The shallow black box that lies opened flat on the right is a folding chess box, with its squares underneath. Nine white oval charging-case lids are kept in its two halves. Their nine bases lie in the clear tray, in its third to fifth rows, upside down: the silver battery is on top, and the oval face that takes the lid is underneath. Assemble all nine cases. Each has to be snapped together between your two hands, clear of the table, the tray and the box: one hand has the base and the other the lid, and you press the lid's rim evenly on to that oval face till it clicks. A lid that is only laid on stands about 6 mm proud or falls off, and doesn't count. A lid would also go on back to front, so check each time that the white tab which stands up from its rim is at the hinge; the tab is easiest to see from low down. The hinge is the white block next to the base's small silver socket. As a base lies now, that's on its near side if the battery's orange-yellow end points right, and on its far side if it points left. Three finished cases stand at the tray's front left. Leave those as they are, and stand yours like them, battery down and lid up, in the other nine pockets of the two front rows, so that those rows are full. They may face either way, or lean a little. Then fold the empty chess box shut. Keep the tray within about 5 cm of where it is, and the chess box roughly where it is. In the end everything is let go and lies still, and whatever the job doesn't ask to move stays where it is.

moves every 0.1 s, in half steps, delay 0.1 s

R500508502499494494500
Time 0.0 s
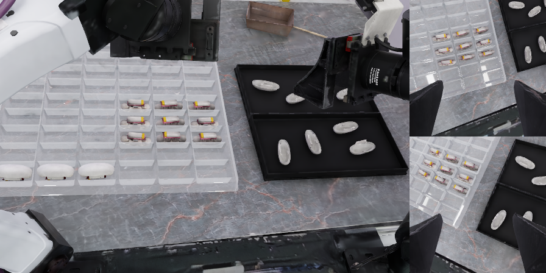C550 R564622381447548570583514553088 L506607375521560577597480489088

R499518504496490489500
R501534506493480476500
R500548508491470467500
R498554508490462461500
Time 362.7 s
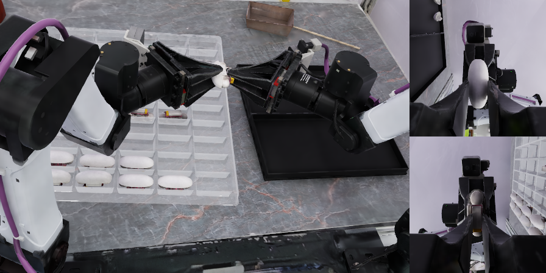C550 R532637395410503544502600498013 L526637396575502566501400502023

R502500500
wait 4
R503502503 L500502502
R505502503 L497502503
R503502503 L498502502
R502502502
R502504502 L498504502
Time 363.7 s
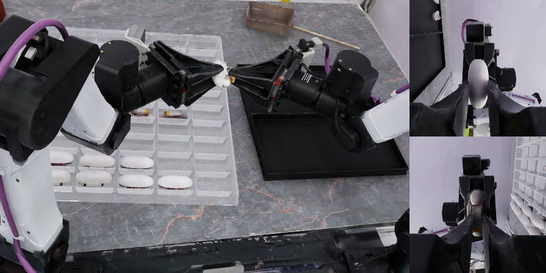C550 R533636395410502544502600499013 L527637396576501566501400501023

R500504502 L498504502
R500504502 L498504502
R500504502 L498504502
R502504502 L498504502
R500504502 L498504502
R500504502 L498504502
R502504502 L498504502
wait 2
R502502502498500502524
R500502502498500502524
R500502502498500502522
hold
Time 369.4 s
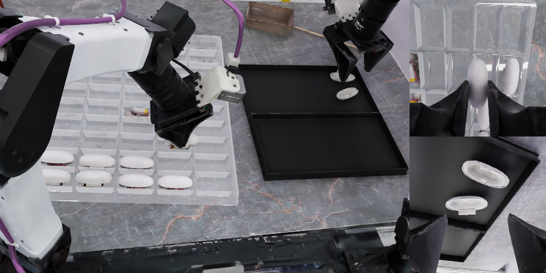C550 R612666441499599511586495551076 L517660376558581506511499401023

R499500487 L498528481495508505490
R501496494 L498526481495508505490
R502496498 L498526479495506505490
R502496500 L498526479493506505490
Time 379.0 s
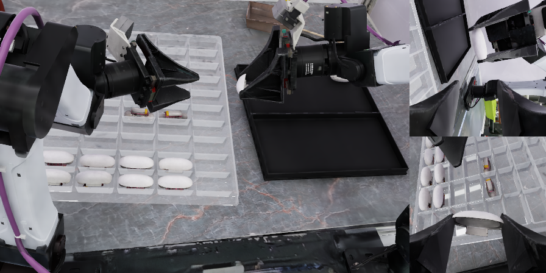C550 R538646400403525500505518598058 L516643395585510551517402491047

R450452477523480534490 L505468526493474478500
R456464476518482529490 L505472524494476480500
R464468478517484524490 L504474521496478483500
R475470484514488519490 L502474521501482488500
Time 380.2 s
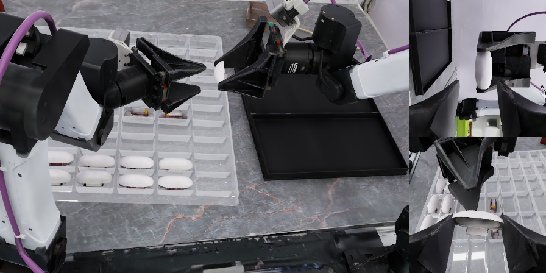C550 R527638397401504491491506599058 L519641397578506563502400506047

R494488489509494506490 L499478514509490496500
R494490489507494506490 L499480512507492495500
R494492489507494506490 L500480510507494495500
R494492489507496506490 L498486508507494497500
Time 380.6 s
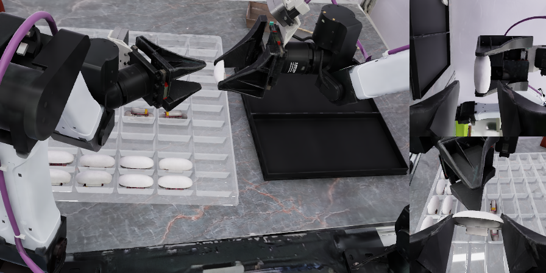C550 R527638396401503490490504599058 L519640398576504565501400505047

R495496493503496503490 L501490504
L502496502
hold
hold
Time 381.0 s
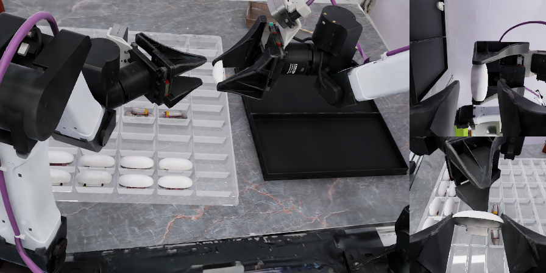C550 R526637395401502488488502599058 L519638399574501567500400502047

hold
hold
hold
hold
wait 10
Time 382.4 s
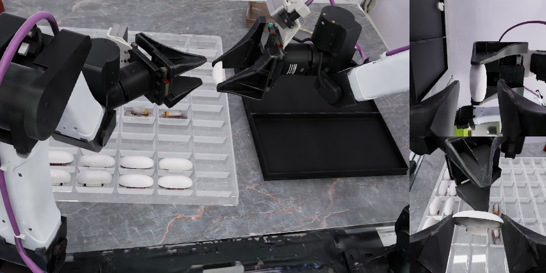C550 R526637395401502488488502599058 L519638399574501567500400502047

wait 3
L505500505500506502500
L510500510500510502500
L516500512500514502500
L521494515502516500500
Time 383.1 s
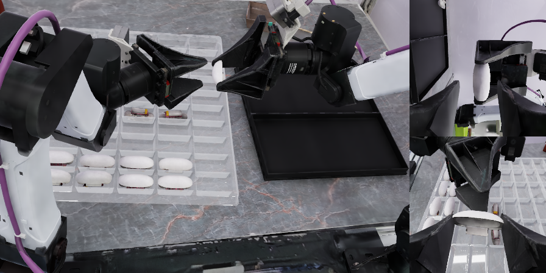C550 R526637395401502488488502599058 L520639399575503566500400503047

L525490507504516501500
L529488500504516501500
L533488491504512501500
L536488487504510501500
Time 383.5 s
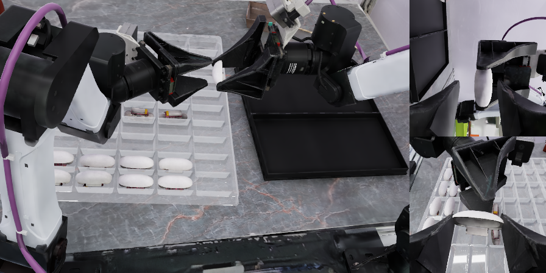C550 R526637395401502488488502599058 L522640400579503561501400504047

L529490490504506501500
L519490496
L510490502
L505490505
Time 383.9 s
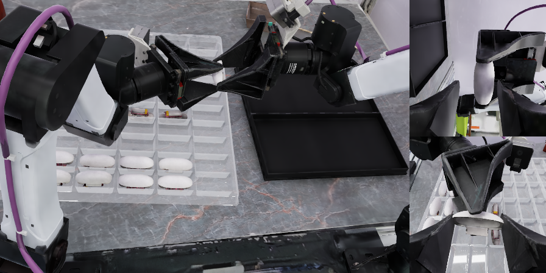C550 R526637395401502488488502599058 L527640397582503557501400505047

L503490507
L503490507
L503490507
L503490507
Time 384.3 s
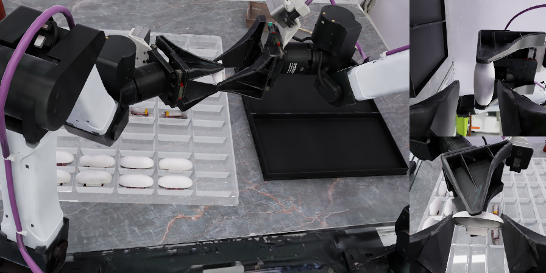C550 R526637395401502488488502599058 L527640397582503557501400504047

L503490505504500499460
L501490504504500499460
L502492502502500498463
R500496498 L500500500500500500478
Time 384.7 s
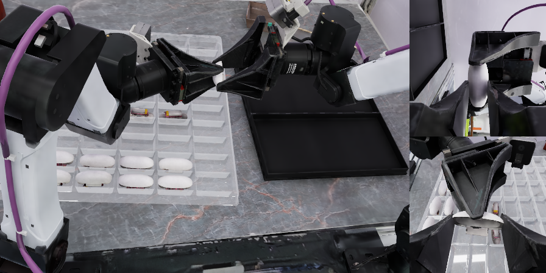C550 R526637395401503488488503599058 L527639398582502558501400502023

R500496498 L500500500500500500478
R500496498 L500500500500500500478
R500496498503500503514
R500496498503500503514
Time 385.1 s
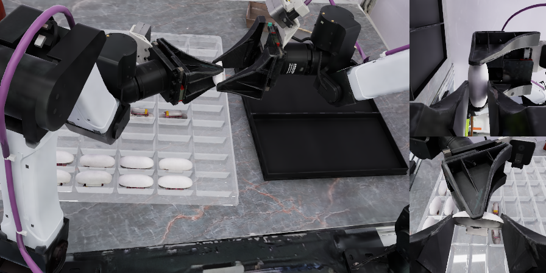C550 R526637395401503488488503599058 L527639398582502558501400502023

R500496498503500503513
hold
hold
R501504496
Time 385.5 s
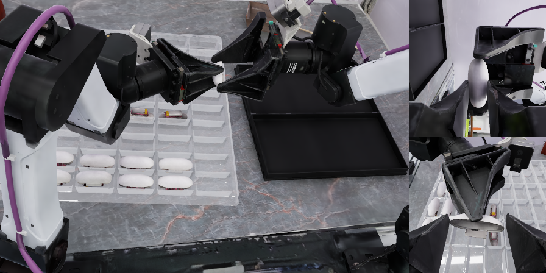C550 R526636395401501488488500599071 L527639398582502558501400502023

R501506496
R505506497 L487500501
R509506498 L474498505500498500490
R517506498 L446498513500490500490
R525506499 L422498522500482500490
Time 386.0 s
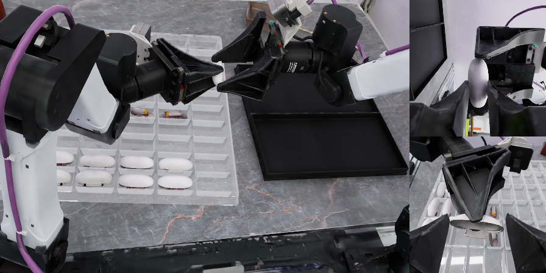C550 R526636395401501488488500599071 L527639398582502558501400502023

R527506498 L420498519500480500490
R521508496497500493500 L409496521500472500490
R513506497501500488500 L408496517500470500490
R507504495501500486500 L411496515500468500490
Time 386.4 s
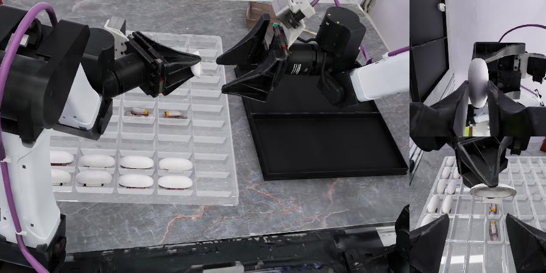C550 R528638396401502489489502599071 L517639403576502565501400502023

R497512503503500478488 L404498520500466500490
R487520512506502471488 L403500522498464500490
R478522516507502467490 L406502520498466500490
R474530509508502463486 L404502520498464500490
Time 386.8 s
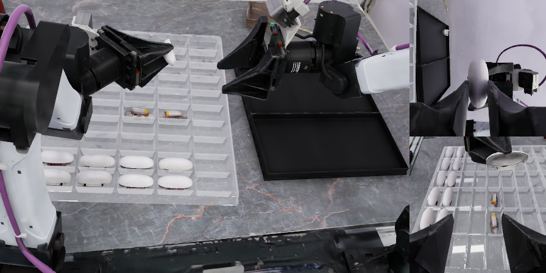C550 R528639397401511489489502599060 L503637408563502577500400502023

R474538505507502460487 L404500518498464500490
R476540507505502460491 L406502517498466498490
R477548509505504458487 L404502518498464498490
R477558511504504454488 L402502518498464498490
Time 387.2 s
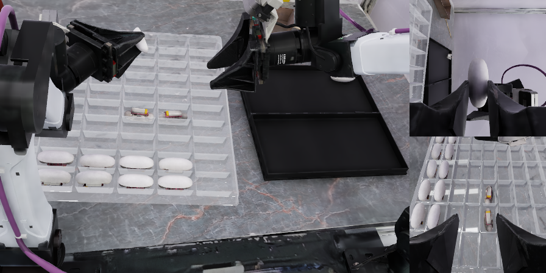C550 R523641398404525491490499600046 L489637412549501587500400501023

R480562508502504455491 L406502517498466498490
R476564509503502449483 L417500515498468498490
R473564511504504446484 L428500513498472498490
R468564514506504442488 L449500507498480498490
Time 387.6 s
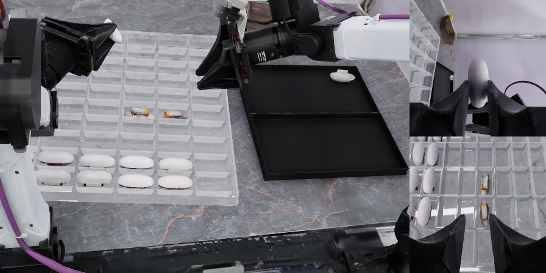C550 R518647400410543493492499600026 L477637416535502594500400502023

R471568510505504440500 L467500503498488498490
R477570509505504438500 L480500500498492498490
R485566511505504440500 L486498499
R499554506505502450500 L486498499
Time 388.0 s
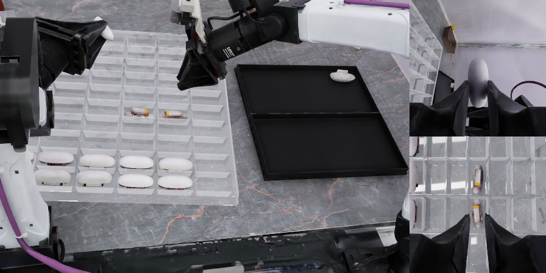C550 R510654403423563496493497600020 L473637416530502595500400502023

R508548502503502460500 L486496497
R513542497500500469500 L488496497
R509536498501500476500 L492496498
R502532498500498480500 L497496497
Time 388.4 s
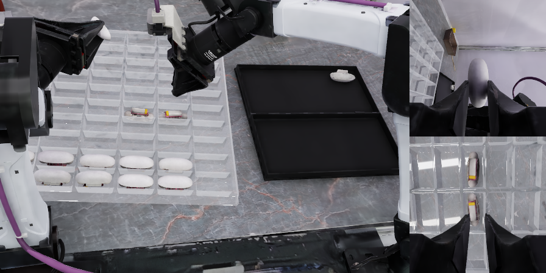C550 R509659404434575499495497600020 L472638417529503596500400503023

R501526496501496484500 L501496496
R499522496501496488500 L501496496
R501520494502494492500
R501520496501494494500
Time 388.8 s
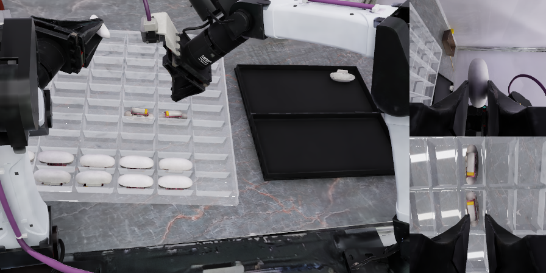C550 R509664405439579499496497600020 L471637417528502596500400502023

R501518496501494494500 L500506498
R499518496501494494500 L500506498
R499516494501494494500 L500506498
R499514494501494496500 L500506498
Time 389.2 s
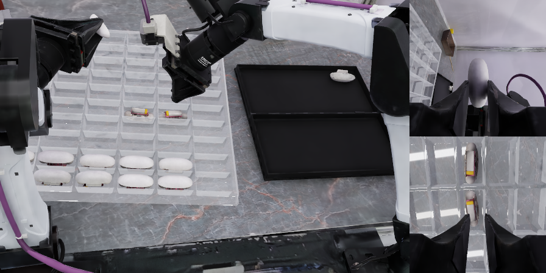C550 R509665405440580499496497600020 L471636416528502596499400502023

R499510494501494496500 L500504498
R499510494501494496500
R499510494
R499508496
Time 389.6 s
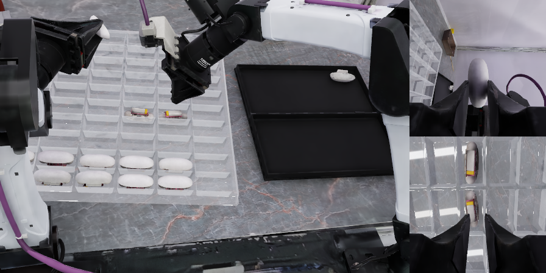C550 R509665405440580499495497600020 L471637416528502596499400503023

hold
R502496500
R500492502
R500492502
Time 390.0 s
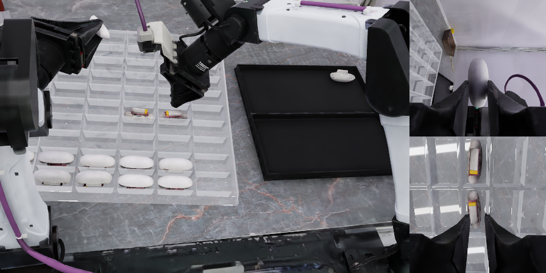C550 R509667404442581498492497600020 L471637416528502596499400503023

R500494502
R500496502
hold
hold
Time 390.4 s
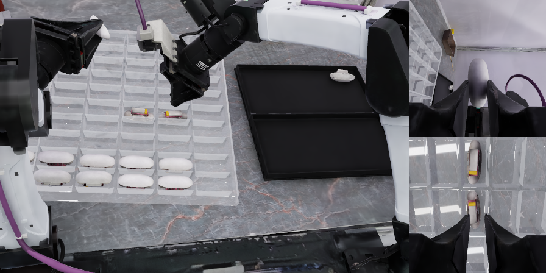C550 R509666404442581498492497600020 L471637416528502596499400503023

R501504494498494500500
R503508486498488500500
R503512486496488499500
R503516488496490499500
R501520488494494501500
R500522490492494500500
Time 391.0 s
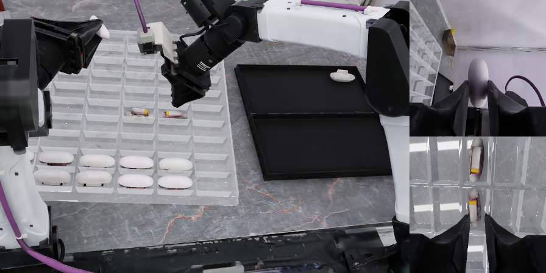C550 R510667404443582497489496599020 L471637416528502596499400503023

R501526488492496498500
R501532488490496498500
R503530488492496498500
R503528488492496498500
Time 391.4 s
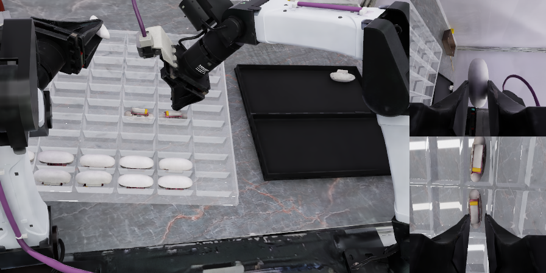C550 R510669403444583496489498599020 L471637416528502596499400503023

R503526488492496498500
R503528488492498498500
R503526488492498498500
R503528488492498498500
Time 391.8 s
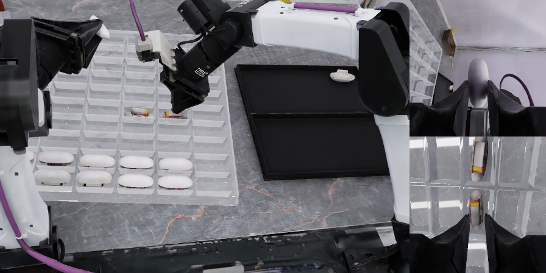C550 R510671403445583495488499599020 L471637416528502596499400503023

R503528488490498498500
R503530488490498498500
R503528488492498498500
R500518490492498500500
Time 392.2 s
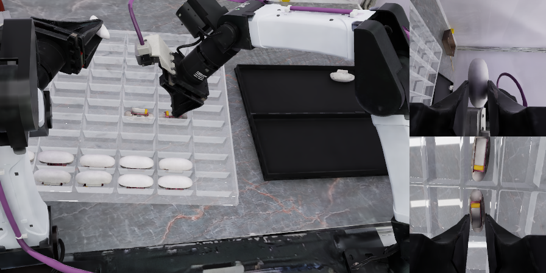C550 R510673403446584494488500599020 L471637416528502596499400503023

R500510490494498501500
R500510490494498501500
R500510490494498501500
R500510490494498501500
R500510492494498501500
R500508492
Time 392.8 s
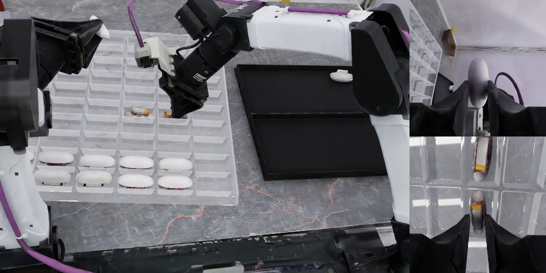C550 R510675403446584493488501599020 L471637416528502596499400503023

R501506494
R501504496
R501504496
R501504496
R501504496
R501504496
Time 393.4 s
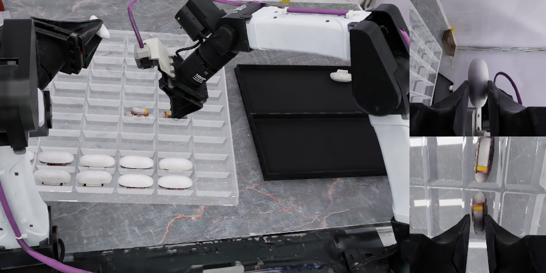C550 R510675402446584491488502599020 L471637416528502596499400503023

R501504496
R503502497
R503502497
R501502496
R501502496
R501502496
R501502496
R503502497
R503502497
R501502496
R503502497
R503502497500500500481
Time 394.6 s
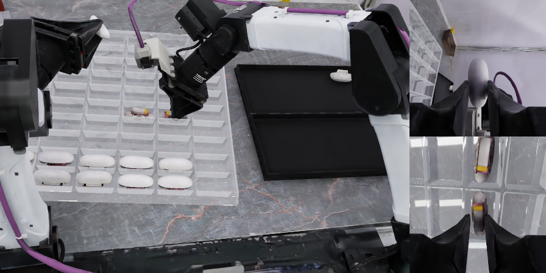C550 R510675402446584491488503599020 L471637416528502596499400503023

R503502497500500500481
R502502500500500498488
R502502500500500498489
R502502500500500498489
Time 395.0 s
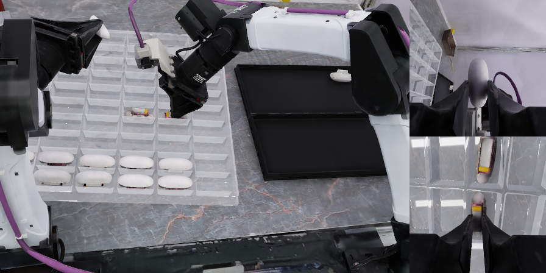C550 R510675402445583490487503599013 L471637416528502596499400503023

R499492506
R497482512
R497464514
R495446513
R495424515
R495404515507502504490
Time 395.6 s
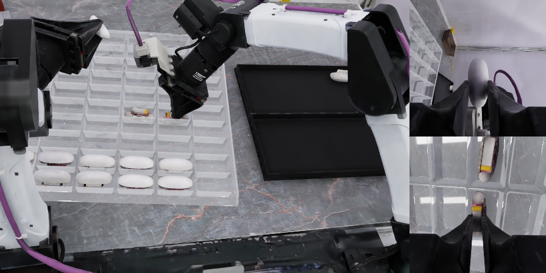C550 R511675401448584488487506599013 L471637416528502596499400503023

R492404517504506509490
R493408515499512514490 L502500500
R493396515489520522490
R492376519483530529490 L504500499500502500490
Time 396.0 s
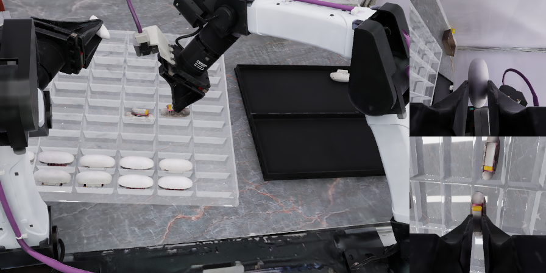C550 R511668400449584485488511599013 L471637416528502596499400503023

R497368524480536537490 L506500499
R504366529479540542490 L509500498
R511378525478542544490 L511500496500504500490
R514400519478540544490 L515500495
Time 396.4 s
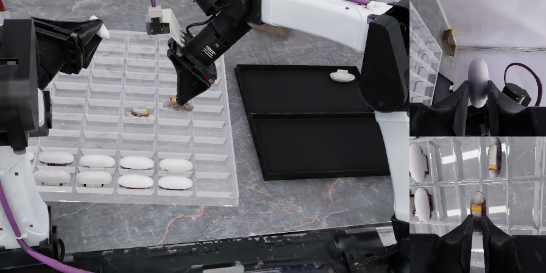C550 R512661399441578481500524597013 L471637416528502596499400503023

R510416519479540542490 L517498496500506500490
R506420522480540545490 L520498494502506500490
R505416526482540545490 L524496493502508500490
R504410529484540548490 L528494492502510500490
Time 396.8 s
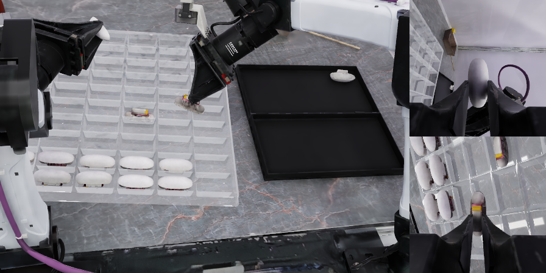C550 R517657397429568480515542589013 L471637416528503596499400503023

R505406532485540548490 L537492490502512500490
R505406532485540548490 L544490487504514501490
R507408532485540548490 L553490483504516501490
R509408533486540546490 L560488480504518501490
